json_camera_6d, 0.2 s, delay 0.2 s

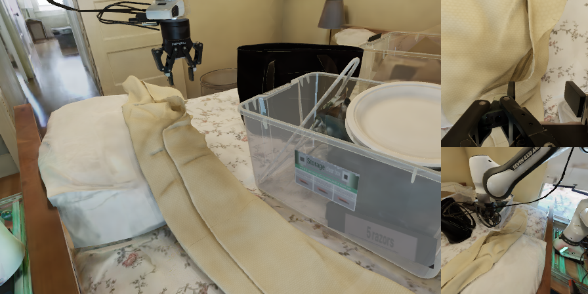R -111 -191 844, 4 86 51, 88 -27 39, 58. Camera 546, -4 -86 -51
{"arm": {"position": [-0.111, -0.191, 0.844], "rotation": [-0.476, -0.434, 0.765, 0.879, -0.274, 0.391], "gripper": 0.058}}

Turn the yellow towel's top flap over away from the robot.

{"arm": {"position": [-0.112, -0.170, 0.859], "rotation": [-0.476, -0.431, 0.766, 0.879, -0.261, 0.399], "gripper": 0.058}}
